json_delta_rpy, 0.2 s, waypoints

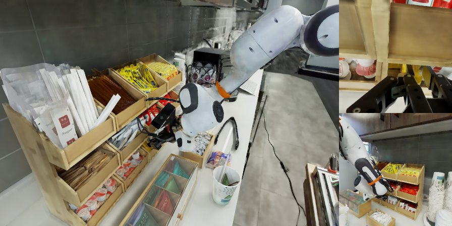R 734 76 68, 75 3 -66, 10 -99 6, 21. Camera 362 608 571, 42 -77 -48, -87 -49 3

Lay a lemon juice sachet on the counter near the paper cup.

{"arm": {"position": {"x": -1.5, "y": 1.1, "z": 0.0}, "rotation": {"roll": 0.7, "pitch": 0.8, "yaw": 0.6}, "grip": 0.44}}
